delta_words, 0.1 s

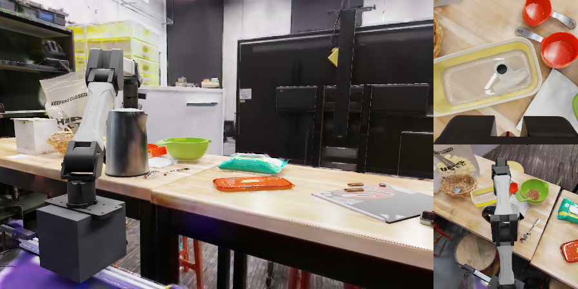R -351 124 1183, -12 91 41, 99 10 7, 3. Camera 252, 0 14 99, 100 -2 0

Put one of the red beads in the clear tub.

R left 38 down 19 away 33 tipaway 5 ccw 3 tipright 2 close 2
